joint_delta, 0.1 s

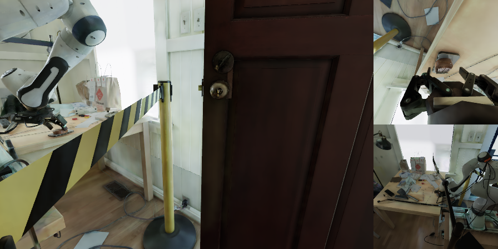R joints -20 63 61 -139 -128 123 110, 330 402 28, 45 22 -86, -43 90 1, 88. Camera -12 -705 325, 77 57 -28, 59 -81 -1

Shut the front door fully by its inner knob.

R481477530484535500484501
